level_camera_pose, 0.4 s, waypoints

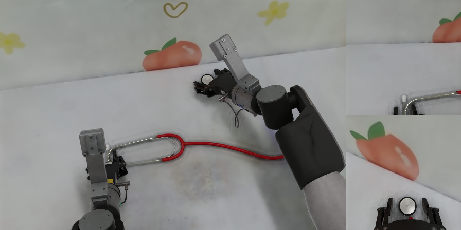R 93 805 522, -44 62 65, 82 0 57, 58. L -155 813 305, -13 62 78, 99 0 16, 27. Camera 827, 0 89 46, 100 0 0
R523701380456562565582500557058 L461703326487562578599500516027

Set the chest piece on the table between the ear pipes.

R523701380455562565582500557016 L461703326487562578599500516000
